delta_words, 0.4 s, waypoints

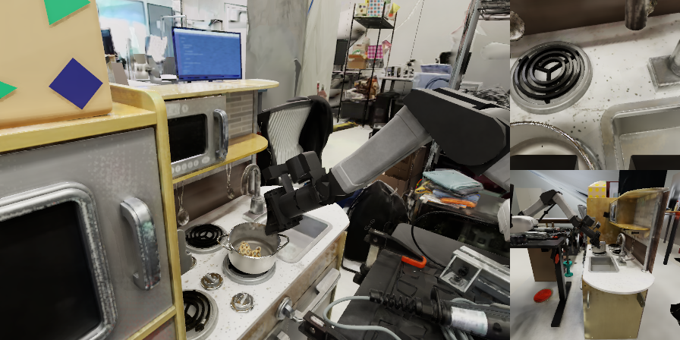R 53 423 621, -59 62 51, 71 10 70, 5. Camera 562, 1 38 93, 100 -3 0

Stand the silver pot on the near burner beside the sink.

R left 10 up 18 near 11 tipaway 1 cw 1 tipleft 1 close 5
